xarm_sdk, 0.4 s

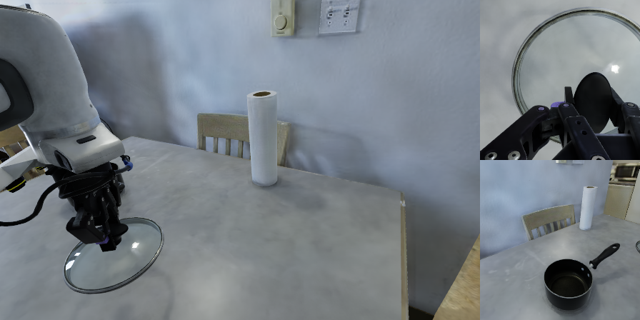R 417 -94 126, -1 2 -100, 80 61 0, 36. Camera 271 -469 428, 75 46 -47, 49 -87 -7
arm.set_servo_cartesian([417.4, -94.2, 125.6, 179.8, -1.1, 127.3])
arm.set_gripper_position(352)

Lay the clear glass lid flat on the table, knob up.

arm.set_servo_cartesian([424.3, -118.6, 69.7, 180.0, 0.0, 127.5])
arm.set_gripper_position(4)
